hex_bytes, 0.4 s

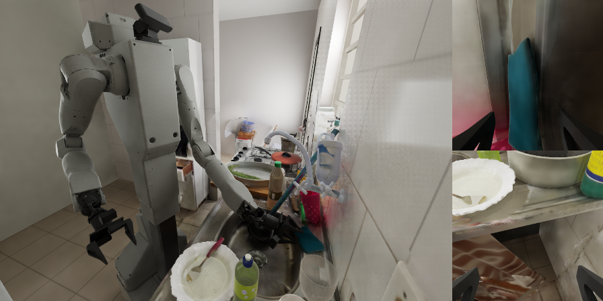R -342 509 443, 71 47 -52, -58 0 -81, 89. L 292 586 581, 90 28 -35, -26 96 10, 59. Base. Head 24 58. Camera 601, 0 34 94, 100 0 0

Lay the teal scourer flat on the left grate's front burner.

80080080080080080002D7EA80980C800800800C94800800800800800
